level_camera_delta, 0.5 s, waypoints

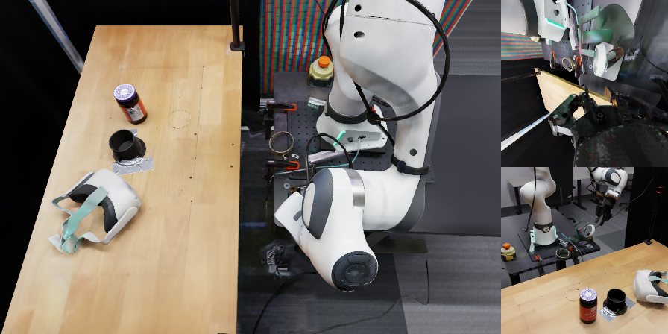R 99 747 273, -14 80 59, 3 60 -80, 46. Camera 904, -1 89 45, 100 1 0

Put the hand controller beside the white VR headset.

R536500488493510498499
